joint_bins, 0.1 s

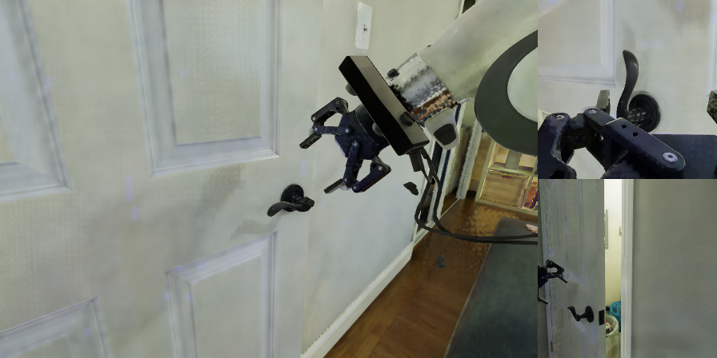R joints 13 10 3 -140 13 198 96, 638 144 229, 72 15 -68, 69 -14 71, 88. Camera 392 528 358, 64 -70 -31, -73 -68 1

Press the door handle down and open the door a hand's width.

done
